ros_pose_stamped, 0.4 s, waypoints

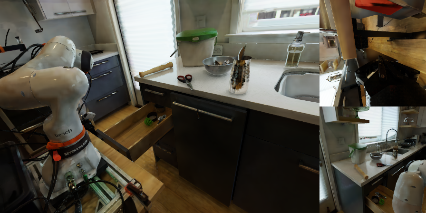R 163 281 -274, -7 -91 -41, 1 41 -91, 0. Camera -81 -571 368, 60 62 -50, 66 -74 -13
pose: {position: {x: 0.1631, y: 0.2809, z: -0.2736}, orientation: {x: -0.023, y: -0.838, z: 0.545, w: 0.025}}
gripper: {position: 0.0003}

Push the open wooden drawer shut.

pose: {position: {x: 0.2060, y: 0.2834, z: -0.2785}, orientation: {x: -0.002, y: -0.846, z: 0.532, w: 0.005}}
gripper: {position: 0.0002}
